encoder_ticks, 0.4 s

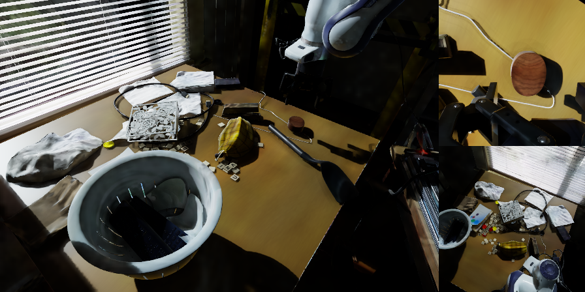R joints -78 18 37 -136 -23 150 -114, 394 -318 88, 0 -1 -100, -100 -5 0, 88. Camera 479 465 545, 17 -74 -65, -97 -24 2
1165,2252,2467,503,1788,3752,747,88

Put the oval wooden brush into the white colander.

1246,2370,2364,534,1665,3821,837,88
